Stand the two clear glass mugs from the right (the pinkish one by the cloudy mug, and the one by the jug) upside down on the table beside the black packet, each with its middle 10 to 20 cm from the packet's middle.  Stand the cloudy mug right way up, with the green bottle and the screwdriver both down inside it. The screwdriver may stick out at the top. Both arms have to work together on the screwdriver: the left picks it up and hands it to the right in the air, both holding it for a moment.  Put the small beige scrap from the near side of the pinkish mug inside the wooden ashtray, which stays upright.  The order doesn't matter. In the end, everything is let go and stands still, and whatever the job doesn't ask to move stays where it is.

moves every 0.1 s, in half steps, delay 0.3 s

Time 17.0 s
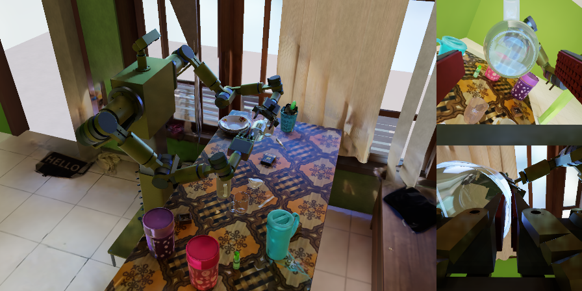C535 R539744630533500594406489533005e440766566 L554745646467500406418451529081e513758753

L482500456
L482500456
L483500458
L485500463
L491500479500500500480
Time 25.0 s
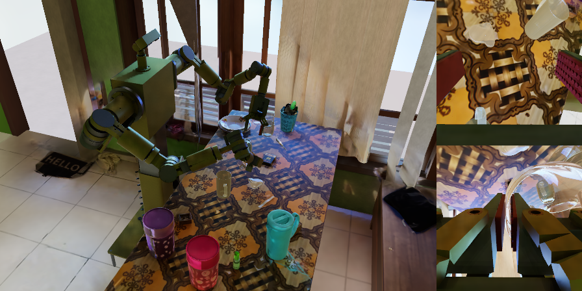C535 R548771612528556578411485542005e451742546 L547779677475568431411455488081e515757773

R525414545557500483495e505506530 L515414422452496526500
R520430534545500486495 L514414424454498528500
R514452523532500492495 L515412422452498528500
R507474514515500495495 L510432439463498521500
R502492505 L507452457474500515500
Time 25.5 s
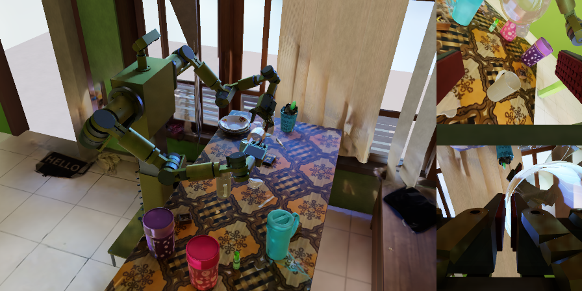C535 R554751623533507594408482534005e450747551 L552756656467523409426434510081e513759761

L504476480486500507500
L500492494
hold
hold
hold
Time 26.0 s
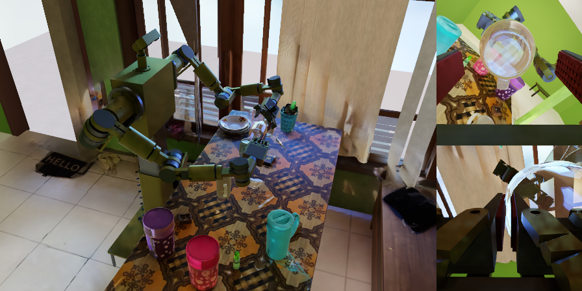C535 R555748625534501594407481533005e451747553 L554746647466500406433429524081e513759752

L496504488
L491508475
L487506464
L485502457
L482500456
L482500456
L484500461
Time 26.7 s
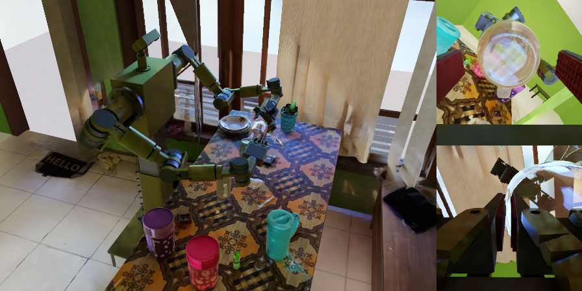C535 R555748625534501594407481533005e451747553 L552746640467499406434429524081e512759749

L487500464
L491500479500500500480
L496500494500500500480
L500500500500500500484
L500500500502500501490
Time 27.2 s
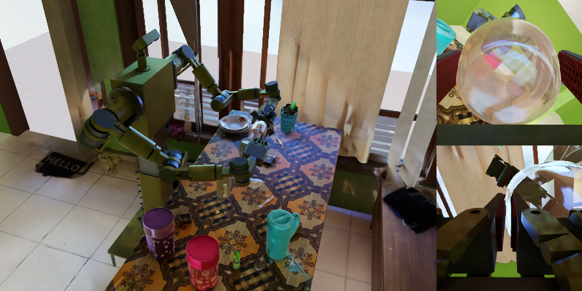C535 R555748625534501594407481533005e451747553 L548746631467499406433430524075e510760744

L500500500502500501490
L500500500500500500490
hold
hold
hold
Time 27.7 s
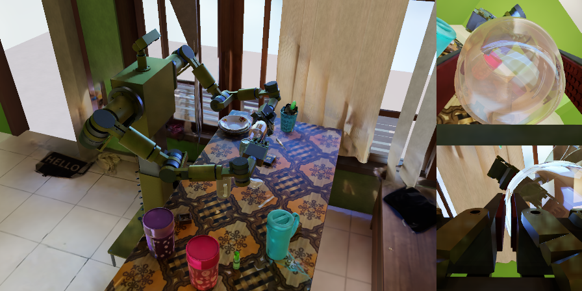C535 R555748625533501594408481533005e451747553 L549746631467499406434429524072e510760743

hold
R500500500500500500523
R500500500500500500523
R500500500500500500521
R500500500500500500508
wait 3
R490500476 L506502522503500499490
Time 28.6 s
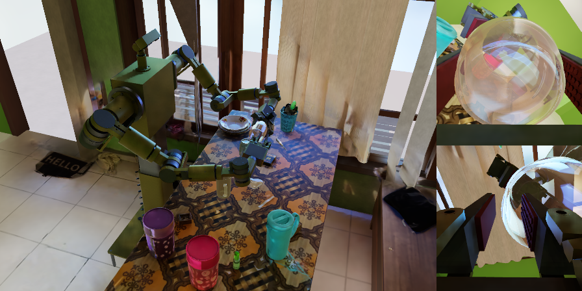C535 R555748625534501594408481533025e450747552 L549747631467500406434429524072e510760745

R482500454 L514504545
R479516426490500504500 L508538553525500491490
R473530409479500509500 L497570555547500485490
R471544397468502510507 L490582554555500482490
R471552393460502514507 L490584554556500480490
R469556392457500515509 L490584554556500480490
R469554392457500515507 L490584554558498481490
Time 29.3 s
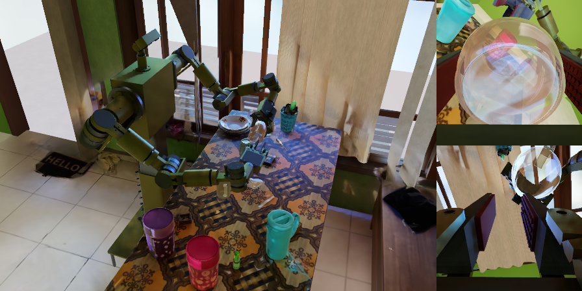C535 R549752606533515593409481536026e447745542 L548759644467530410428431503072e513758752

R471552393460500514508 L491584553559498479490
R471552393460500514506 L489584552556500480490
R469552392457502515508 L488582554556500480490
R469552392457502515506 L490580554556500480490
R468552394459500515508 L490580554556500480490e503486456
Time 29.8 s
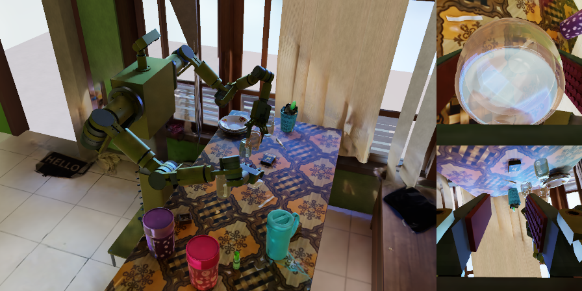C535 R540767578528553580411484542036e445734529 L545782658478577440418452470072e518753756

R469552392459500515506 L489580552559498479490e497490445
R470552394458500513506 L486580544553498481490
R468552394458500513500 L489582543546500482490
R468552394459500515500e507482503 L494572526525500491490
R468550394459500515500e510486508 L495562507508500497490
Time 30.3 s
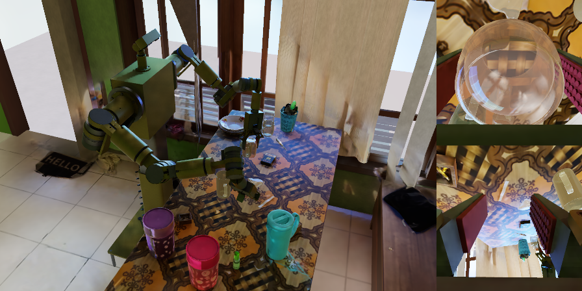C535 R532782549519583552413490548042e445724524 L543804673495599488413490452072e519750748

R469550398459500515500 L499534502e483524493
R468552396459500515500 L499508502e488516488
R471556403462500514500
R473558413464500513500
R483558452482500508500
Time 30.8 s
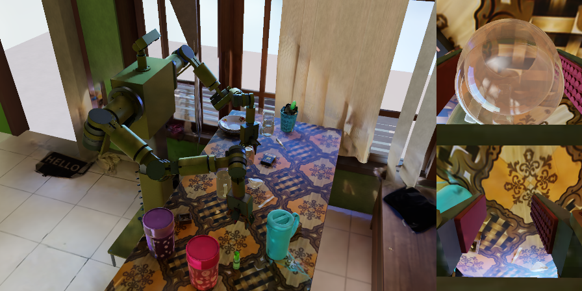C535 R523796520506599516414497551043e446722524 L542817677499600500413500451072e517753743

R493556486
R496532498
R497510501
hold
hold
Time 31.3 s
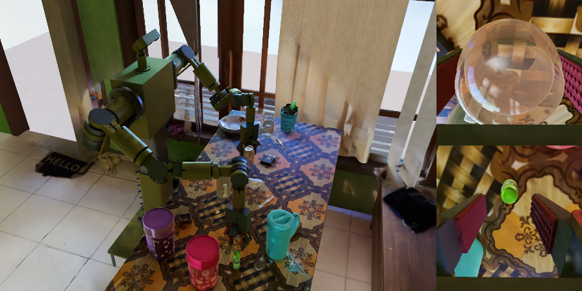C535 R519809509500600501414500551043e446724525 L542817677500600500413500451072e516754743

hold
R503516497 L500522500
R505532493 L500542500
R502538496 L499550502
R500540500 L499550502
R499540502 L499538502e483522495
R499536502 L497526501e484518491
